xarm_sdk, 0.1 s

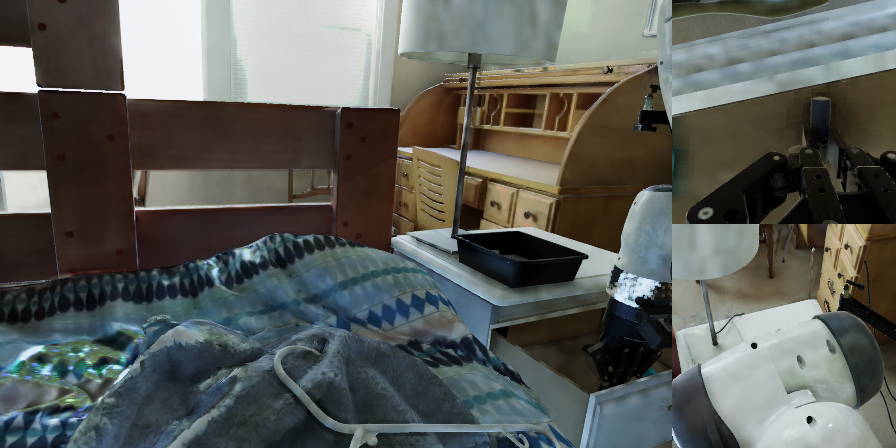R 365 -135 -77, 6 -3 -100, 60 80 1, 13. Camera 280 671 359, 63 -73 -25, -75 -66 4
arm.set_servo_cartesian([365.0, -135.2, -77.3, 179.3, 3.5, 143.3])
arm.set_gripper_position(131)

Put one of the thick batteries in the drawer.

arm.set_servo_cartesian([367.9, -131.2, -83.1, 179.1, 3.5, 142.2])
arm.set_gripper_position(0)
